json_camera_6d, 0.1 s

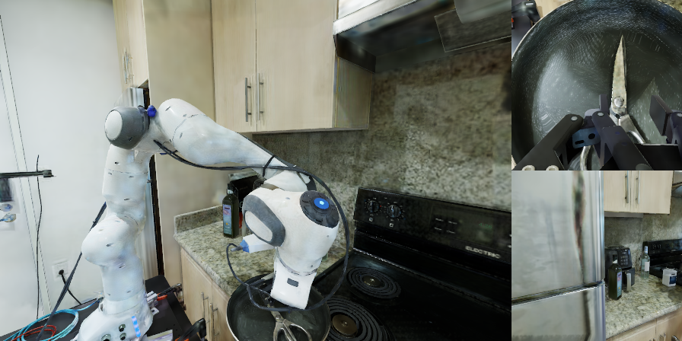R 59 329 544, -13 78 61, 90 -16 41, 44. Camera 549, -1 -99 -15
{"arm": {"position": [0.059, 0.329, 0.544], "rotation": [-0.417, -0.601, 0.682, 0.899, -0.163, 0.407], "gripper": 0.044}}

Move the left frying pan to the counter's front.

{"arm": {"position": [0.041, 0.322, 0.500], "rotation": [-0.660, -0.471, 0.585, 0.750, -0.370, 0.549], "gripper": 0.040}}
